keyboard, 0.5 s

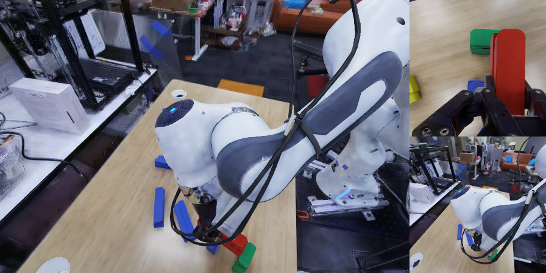R 67 517 173, 31 93 -21, -57 0 -82, 32. Camera 686, 3 72 69, 100 -5 0

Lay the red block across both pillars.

> d16 f17 s12 e1 x32
